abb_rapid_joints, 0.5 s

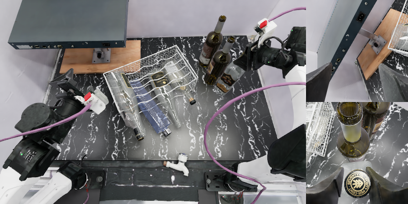R joints -17 94 85 -35 -45 -34, 434 -331 242, 69 52 -50, 60 -80 0, 38. L joints -28 38 45 -12 -9 57, 276 227 327, 95 -30 -9, -23 -50 -84, 77. Camera -9 -7 789, 42 2 -91, 1 -100 -2
T_ROB_R: MoveAbsJ [-17.2,94.4,85.0,-35.2,-44.9,-33.7], vmax, fine, tool0;
T_ROB_R: g_MoveTo 38.2;
T_ROB_L: MoveAbsJ [-27.7,37.9,44.8,-12.3,-9.3,56.8], vmax, fine, tool0;
T_ROB_L: g_MoveTo 77.0;

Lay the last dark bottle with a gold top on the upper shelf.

T_ROB_R: MoveAbsJ [-17.3,94.4,83.3,-34.3,-42.8,-33.5], vmax, fine, tool0;
T_ROB_R: g_MoveTo 35.1;
